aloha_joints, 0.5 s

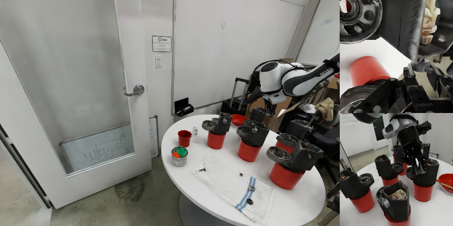R joints -42 45 30 -107 -69 124 -152, 559 -242 221, -12 -50 -86, 10 -87 49, 22. Camera 333 716 607, 71 -53 -46, -59 -81 2
[-0.728, 0.786, 0.522, -1.860, -1.210, 2.161, -2.649, 0.26]

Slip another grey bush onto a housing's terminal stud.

[-0.773, 0.739, 0.488, -1.976, -1.485, 2.406, -2.318, 0.00]
